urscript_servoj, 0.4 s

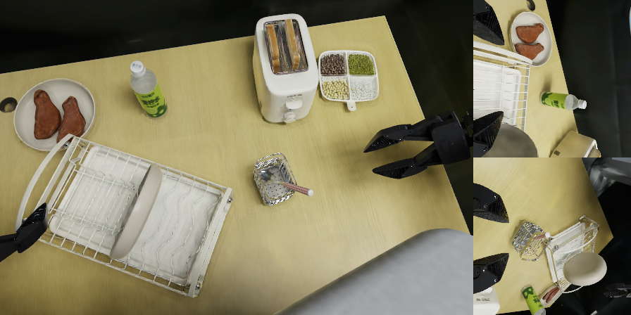R joints -2 -35 -10 -89 -8 -43 101, 344 -241 204, 2 82 -57, 75 36 55, 45. L joints 11 15 44 -132 -18 54 -81, 381 433 246, 75 -34 -57, -41 -91 1, 92. Camera 171 73 884, 32 -6 -95, -18 -98 0
servoj([-0.0426, -0.6076, -0.1688, -1.5613, -0.1354, -0.7590, 1.7642]) # right
rq_move(130) # right
servoj([0.1953, 0.2658, 0.7726, -2.3057, -0.3086, 0.9508, -1.4203]) # left
rq_move(0) # left

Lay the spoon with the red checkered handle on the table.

servoj([-0.4287, -0.6963, 0.3856, -1.4080, -0.1911, -1.0769, 1.8102]) # right
